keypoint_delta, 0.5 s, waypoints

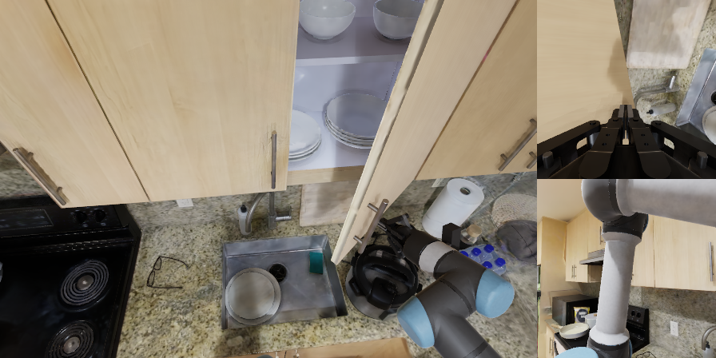R 309 662 419, -32 47 82, 17 88 -44, 1. Camera 1432, 0 75 66, 100 0 0

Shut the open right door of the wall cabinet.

R457499525523503506520495510
